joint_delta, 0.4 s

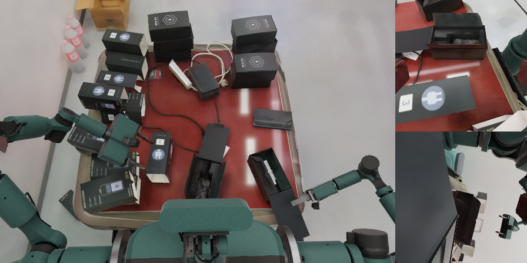R joints 116 -44 59 83 124 -91 -17, 220 -338 89, -31 91 -27, -23 20 95, 85. L joints -60 67 90 -114 -32 -57 -40, 359 186 247, -20 -74 -64, -96 27 0, 86. Camera -38 11 1183, 46 0 -89, -2 -100 -1

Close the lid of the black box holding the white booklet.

R478518511524507504501501 L500500500500500500500501
